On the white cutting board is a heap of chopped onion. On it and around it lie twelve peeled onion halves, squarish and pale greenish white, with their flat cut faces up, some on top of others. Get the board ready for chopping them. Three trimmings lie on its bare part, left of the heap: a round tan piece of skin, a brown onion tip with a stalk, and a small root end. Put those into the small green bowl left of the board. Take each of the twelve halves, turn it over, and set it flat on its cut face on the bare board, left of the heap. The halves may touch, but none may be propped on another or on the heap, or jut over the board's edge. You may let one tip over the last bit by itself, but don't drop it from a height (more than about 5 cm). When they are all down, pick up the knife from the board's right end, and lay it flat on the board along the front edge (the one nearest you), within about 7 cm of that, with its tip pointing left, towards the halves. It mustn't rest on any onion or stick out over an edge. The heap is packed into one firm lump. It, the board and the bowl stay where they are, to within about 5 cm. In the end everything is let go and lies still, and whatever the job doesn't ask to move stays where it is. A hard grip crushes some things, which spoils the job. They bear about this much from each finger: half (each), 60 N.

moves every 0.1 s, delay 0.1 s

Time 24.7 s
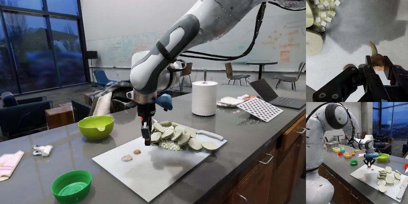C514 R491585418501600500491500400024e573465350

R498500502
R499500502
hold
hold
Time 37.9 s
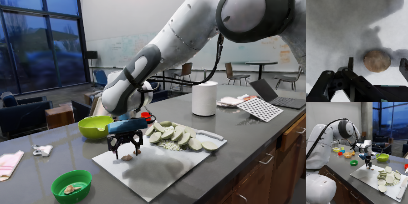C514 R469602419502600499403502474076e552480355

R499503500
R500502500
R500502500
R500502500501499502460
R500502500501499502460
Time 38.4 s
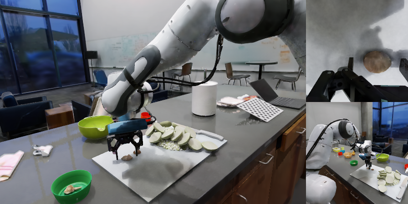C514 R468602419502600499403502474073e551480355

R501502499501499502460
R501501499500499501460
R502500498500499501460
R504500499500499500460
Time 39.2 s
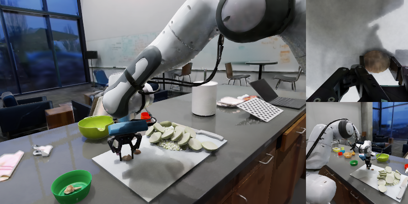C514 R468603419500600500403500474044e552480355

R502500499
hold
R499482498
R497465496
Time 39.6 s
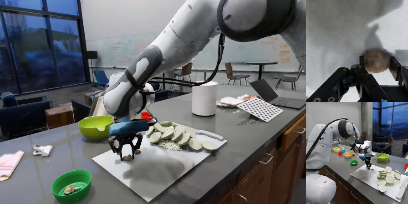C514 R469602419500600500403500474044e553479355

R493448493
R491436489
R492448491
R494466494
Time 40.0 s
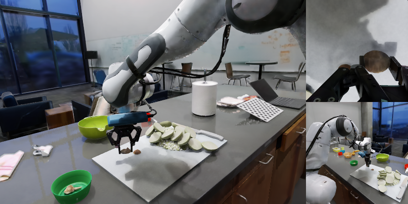C514 R467589416498600499404498473044e556475353

R497484498501501497490
R498495501501501497490
R498498502501502496490
R498498503501502497490
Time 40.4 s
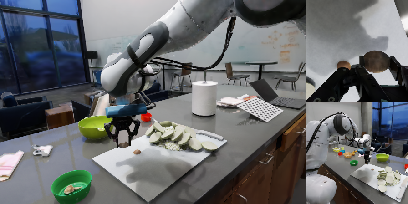C514 R467586415498600498404498472044e558473351

R497497504502502497490
R495498504
R496499504
R497501503
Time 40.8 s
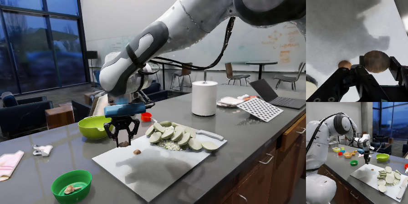C514 R466585415500600500404500474044e557473351

R499501503
R501501503
hold
hold
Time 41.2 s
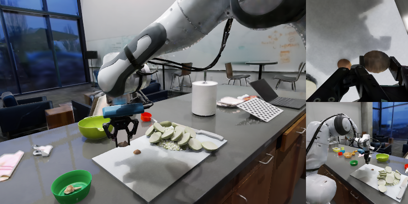C514 R466585416501600500403501474044e556474352

hold
R500499498
R500499498
hold
hold
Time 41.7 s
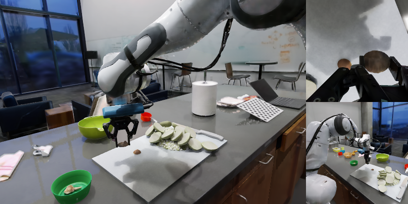C514 R466585416501600500403501474044e556474351

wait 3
R492499488
R483499476
R475499467
R470499461
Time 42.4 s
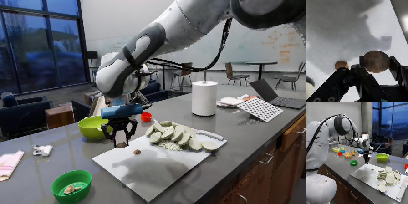C514 R463585412501600500404501474044e556474350

R468500460
R470501464
R470503466
R469504467
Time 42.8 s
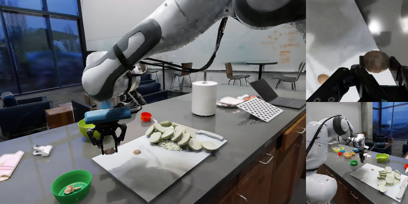C514 R454584399500600500404500473044e553475346

R469505468
R468505467
R467505466
R467505467
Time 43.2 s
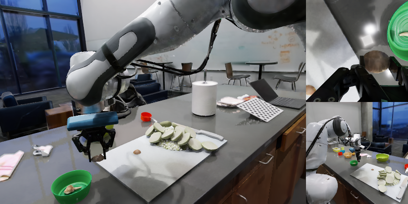C514 R446584387500600500404500473044e550477344

R466507467
R466509467
R470510472
R474519477
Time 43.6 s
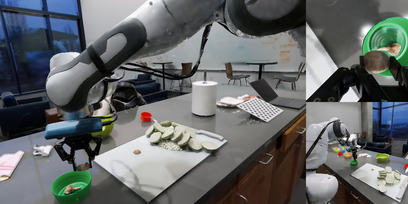C514 R438585376500600500404500473044e546480341

R479525483
R483526489
R487527495
R489524499
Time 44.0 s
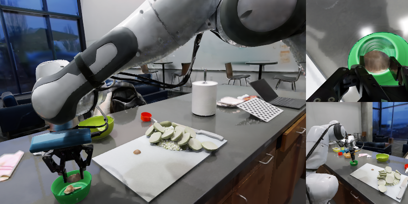C514 R435591371502600500404502473044e542483340

R490522500
R490519500
R491515500
R491513500
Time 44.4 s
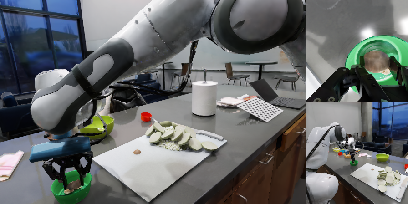C514 R435596371503600500404503473044e540486340

R491513500
R491514500
R491515500
R492512499500501502514
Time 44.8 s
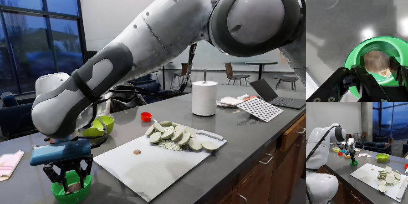C514 R434598372503600500404503473044e540487340

R492510499500501502509
R492507499500501503509
R492505500
R492505499
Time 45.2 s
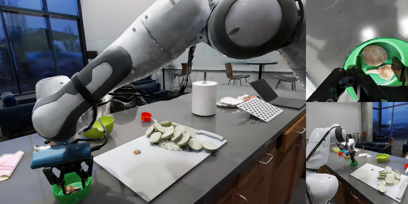C514 R434599372502600501404502473053e539487340

R493505499
R495505499
R497504500
R498502501
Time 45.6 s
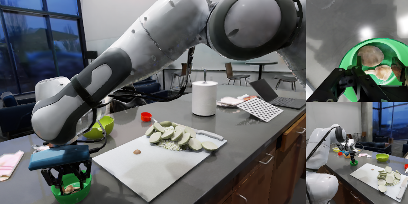C514 R432600371500600501403501474053e539488340

hold
hold
hold
hold
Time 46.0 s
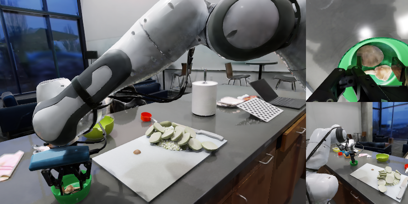C514 R432601371500600500403500474053e539488341

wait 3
R503479502
R504458504500501499500
R516450516499505499523
R528448527499508499523
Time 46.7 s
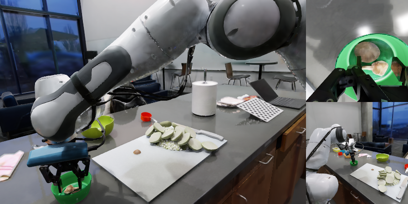C514 R431594373499600501403499475056e540486341

R538463536499510498520
R544479537499510498510
R546492534498510498500
R546500530498510498500
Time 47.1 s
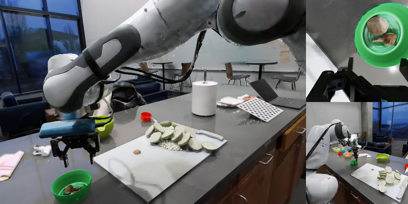C514 R439585386500600502401500485075e545481344

R544502528498510499500
R541501527498510500500
R539501527498511501500
R538501527498511502500
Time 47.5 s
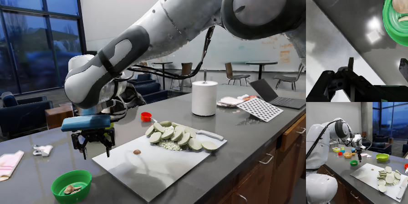C514 R449587398502600502400502494075e549479347

R538501527498511502500
R538501527497511502500
R538501527497511502500
R536501527497511503500
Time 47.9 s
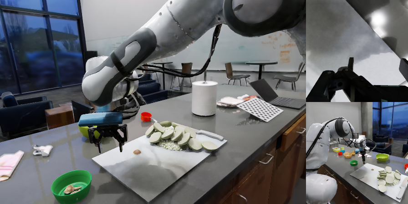C514 R459588410503600502400503504075e552477350

R536501527498511503500
R535501527498510503500
R533500524498510502500
R525499515497508503500
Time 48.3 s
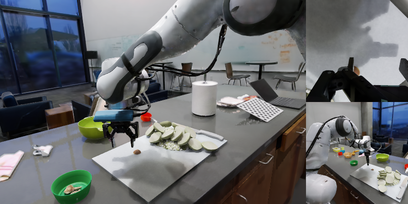C514 R468590421503600502401503514075e554477353

R521498511497507503500
R518498508498506503500
R517497507498505503500
R516497506498504503500
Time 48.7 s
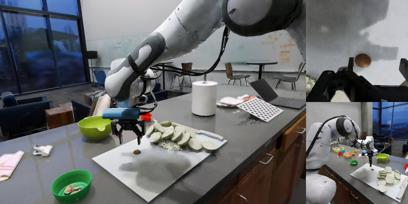C514 R473591427503600502402502520075e555477355

R514497504498504503500
R512497503498503503500
R511497501498503503500
R510497500498503503500
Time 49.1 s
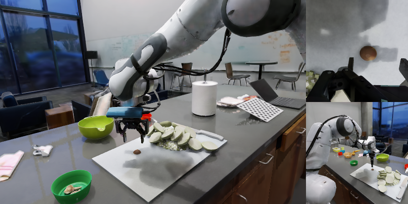C514 R476591431503600502403502523075e556477356

R510497500498503503500
R510497500498503503500
R508497498498502503500
R506497496498502503500
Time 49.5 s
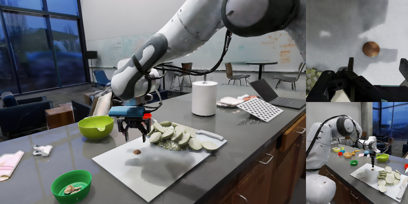C514 R477591433503600502403502525075e556477356

R505497495498501503500
R504497494498501503500
R504497494498501503500
R504497494498501502500
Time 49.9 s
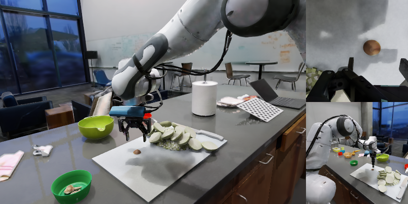C514 R478591433502600501403502525075e556476356

R504497494
R503497495
R502497496
R501498498
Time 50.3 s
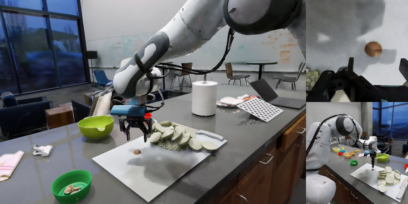C514 R479590431501600500404501527075e557476356

hold
hold
R499502501
R499502501
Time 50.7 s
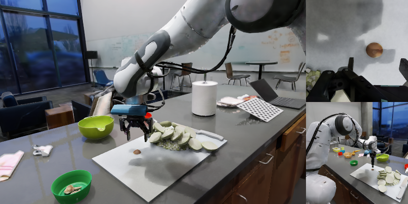C514 R479590431501600500403501526075e557476356

R499501501
R499501502
R499501502
R499501502
R499501501
R497513500
R495524499
R495532498
R496535498
R497530499
R497522499
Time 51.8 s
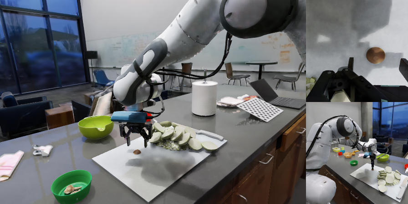C514 R478599431501600500403501526075e555478356

R497514499
R497509499
R497505499
R497504499
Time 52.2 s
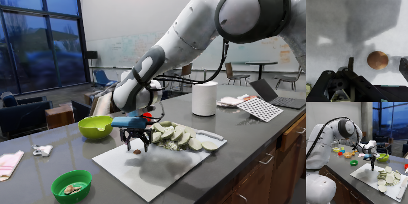C514 R478602431501600500403501526075e553479357

R497504499
R497504499
R497504499499500501460
R497503499499500501460
R498503499499500501460
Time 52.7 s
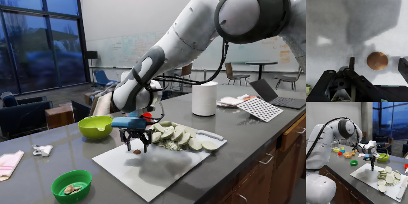C514 R478602430501600500403501526063e553480357

R499502500500500501460
R500501501500500500460
R502501500500500500460
R502502500500500500465
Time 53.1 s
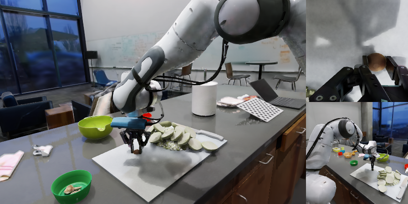C514 R477602431500600500403500526035e553480358

R501502499500500499465
R501502499500500499465
R501502499
R501502499
R501502499
R501502499
R500484498
R499466496
R496449492
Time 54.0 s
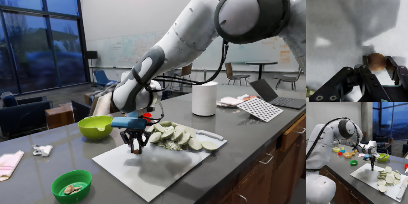C514 R477602430500600500403500526035e554479357

R493433490
R494442491
R498457493
R502475496
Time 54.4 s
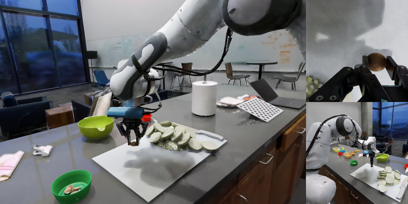C514 R474589428499600499403499524035e556476355

R504486499
R504490500
R504490500
R503490500
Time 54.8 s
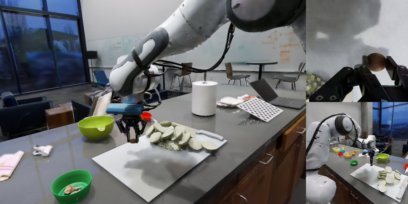C514 R475588428500600499403500525035e558475354

R502490500
R501492500
R500495500
hold
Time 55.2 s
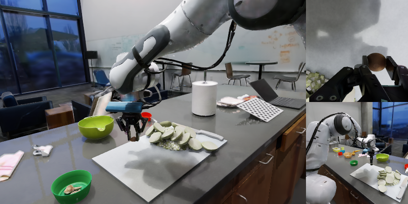C514 R475585428501600500403501526035e558474354

hold
R500502500
R500502500
R500502500
R500502500
R500502500
R500502500
R500502500
R500502500
R490502489
R479502478
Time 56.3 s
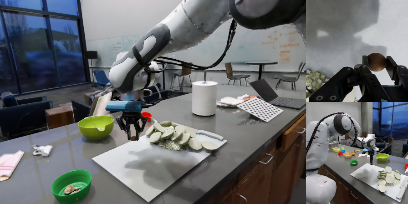C514 R475585427501600500403501526035e558474353

R470502469
R474501474
R472501474
R471500475
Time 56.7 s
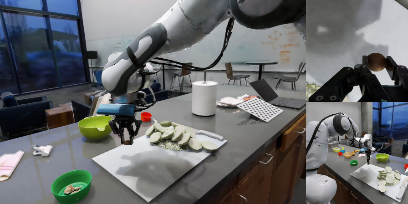C514 R468585418501600500403501525035e556474350

R467500473
R473500480
R471501478
R470501476
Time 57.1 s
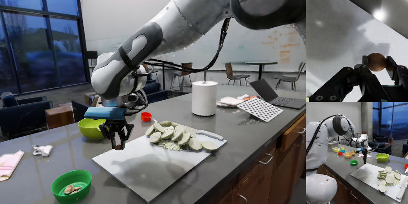C514 R461585409501600500403501525035e554475348

R466500472
R471500478
R470500477
R468500476
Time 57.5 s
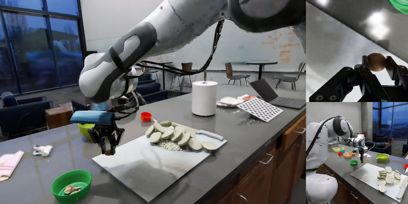C514 R453586400501600500403501525035e551476346

R465500472
R471501479
R470501477
R468502476
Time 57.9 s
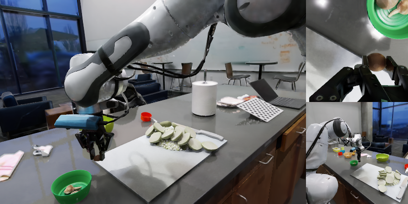C514 R446586392501600500403501525035e548479344

R464502472
R471502479
R472510480
R475516484
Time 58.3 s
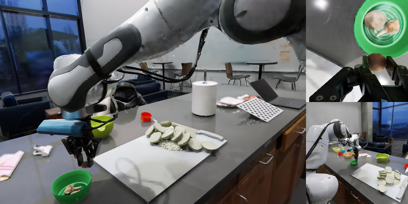C514 R438586383501600501403501525035e544482342

R478519486
R482522491
R485521495
R487519499
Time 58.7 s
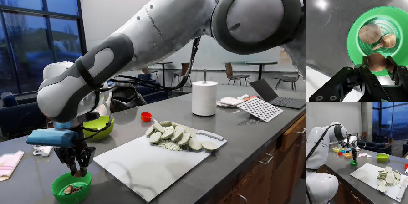C514 R435592379503600500403503525035e541485341

R488516501
R488513501499500503490
R489511501499500503490
R489510501499500503490
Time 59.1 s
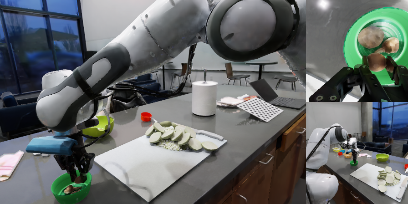C514 R435597379503600501403503525035e539488341

R490510501499500503490
R490510501499500503490
R490509500499500503490
R490507500499500503514
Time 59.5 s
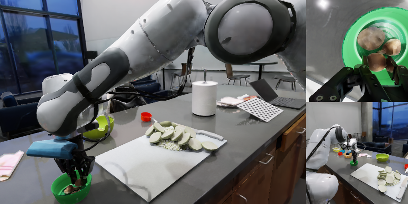C514 R435599379503600501403503525035e538489341

R490504500499500503512
R491503500499500503512
R491503500499500503507
R491502500499500503500
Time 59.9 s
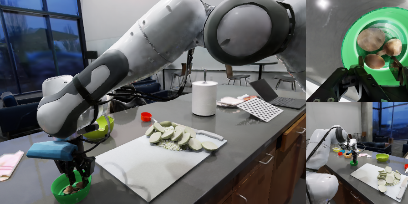C514 R434600379503600501403502525047e538489341

R492502500
R494501501
R497500501
hold
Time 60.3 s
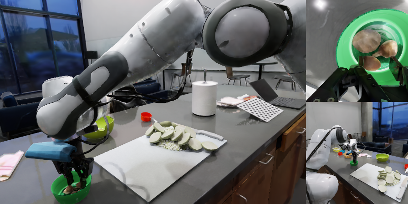C514 R433600379501600501403501525047e538490342

hold
hold
hold
hold
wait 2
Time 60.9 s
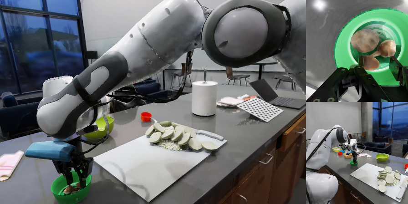C514 R432600379501600500403500525047e537490342

hold
R502478502
R503455504500498501500
R514442516501495503540
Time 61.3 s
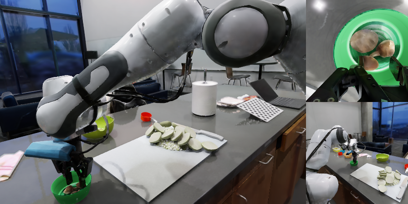C514 R431598380499600500403499525047e539488342

R527436527502491504540
R538449535502490504539
R546465537502489503530
R548479536502490503520
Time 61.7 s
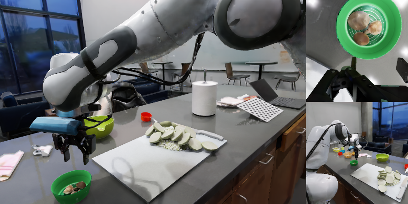C514 R434581390493600502402493518077e545482344

R537490523502492502512
R535493520502492502500
R534493521502491503500
R537492527502490504500
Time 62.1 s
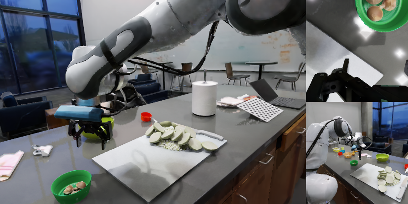C514 R442579399490599503401490510088e551477346

R532492521501493504500
R534492523501493504500
R534492524501492505500
R537493527502491505500
